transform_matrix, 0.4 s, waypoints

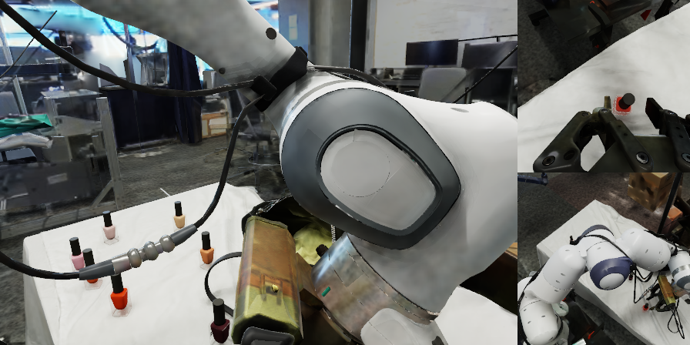R 427 -250 90, -50 35 -79, 57 82 0, 50. Camera 319 -477 421, 51 80 -31, 84 -55 -4
matrix: -0.650 0.573 -0.500 0.427 0.454 0.820 0.349 -0.250 0.610 0.000 -0.793 0.090; gripper: 0.050

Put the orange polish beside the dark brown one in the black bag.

matrix: -0.663 0.566 -0.490 0.422 0.458 0.824 0.332 -0.241 0.592 -0.005 -0.806 0.073; gripper: 0.038
